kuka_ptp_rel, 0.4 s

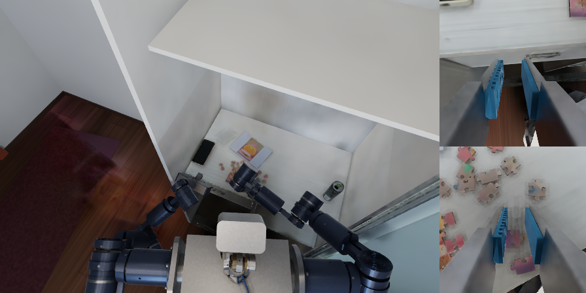R joints -41 114 39 -49 -6 102 98, 447 -115 33, 34 -38 -86, -76 -65 -1, 16. L joints -103 -96 145 -114 7 101 -28, 445 169 70, 43 -21 -88, -43 -90 1, 17. Camera -83 37 1326, 51 3 -86, 5 -100 -1

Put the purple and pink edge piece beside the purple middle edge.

R: PTP_REL {A1 0.29, A2 0.40, A3 0.83, A4 1.99, A5 -0.02, A6 -1.02, A7 -0.34}
R: GRIP(15.7)
L: GRIP(15.5)
